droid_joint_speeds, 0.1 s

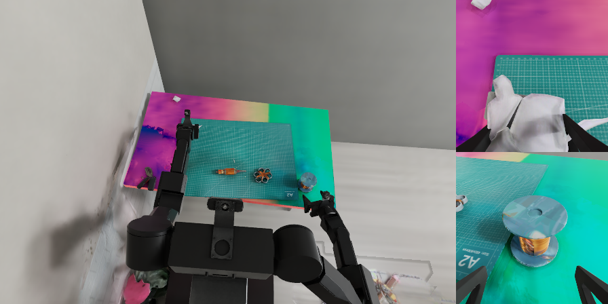R joints 25 44 -7 -97 -40 17 7, 342 -386 50, 88 29 -38, 30 -95 -1, 84. L joints 36 -3 -6 62 5 6 -52, 649 212 68, 72 3 -70, 3 -100 0, 54. Camera -159 -8 1228, 51 1 -86, 7 -100 2

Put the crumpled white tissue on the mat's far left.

[0.00, 0.00, 0.00, 0.00, 0.00, 0.00, 0.00, 0.15, 0.09, 0.14, -0.05, -0.23, -0.05, 0.06, 0.13, 0.49]
